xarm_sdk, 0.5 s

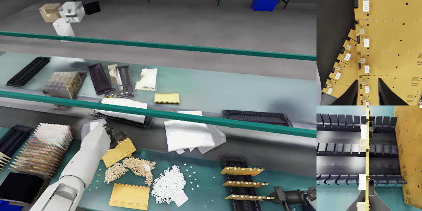R 316 -472 61, 7 72 -69, 100 -6 4, 2. L 614 352 50, 8 2 -100, -83 -55 -8, 26. Base. Camera 158 60 965, 66 0 -76, 0 -100 0
right.set_servo_cartesian([315.6, -471.9, 60.5, 176.9, -46.1, 89.0])
right.set_gripper_position(23)
left.set_servo_cartesian([614.5, 351.6, 50.3, -175.5, -1.4, -56.6])
left.set_gripper_position(243)
base.move(0.0, 0.0, 0.0)

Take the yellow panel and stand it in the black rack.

right.set_servo_cartesian([317.9, -471.9, 59.1, 178.3, -45.1, 88.0])
right.set_gripper_position(271)
left.set_servo_cartesian([615.9, 350.8, 29.7, -176.1, -1.4, -56.5])
left.set_gripper_position(256)
